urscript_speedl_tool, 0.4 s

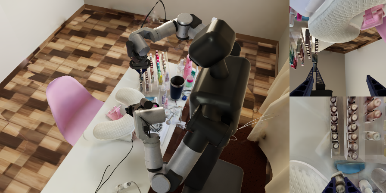R -25 1007 1044, 1 95 30, 100 -3 7, 13. L -43 944 733, -19 70 68, -96 0 -27, 69. Camera 1217, 0 76 64, 100 0 0

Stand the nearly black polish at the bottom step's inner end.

speedl(in_tool([-0.028, 0.003, 0.126, -0.26, 0.42, 0.86]), a=5) # right
rq_move(239) # right
speedl(in_tool([0.000, 0.000, 0.001, 0.00, 0.00, 0.00]), a=5) # left
rq_move(82) # left
